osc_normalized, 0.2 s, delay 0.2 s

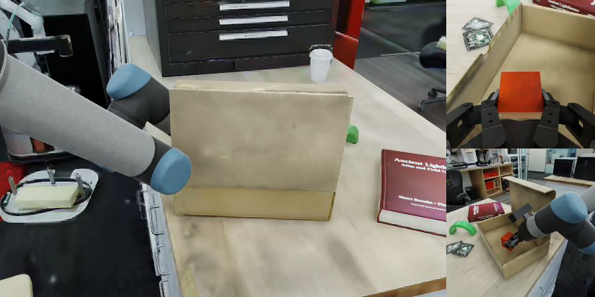R 671 330 76, 70 -7 -71, -10 -99 -1, 48. Camera 336 -369 574, 36 77 -53, 91 -42 0

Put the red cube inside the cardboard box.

[0.012, -0.018, -0.045, 0.001, 0.014, -0.003, 0.81]
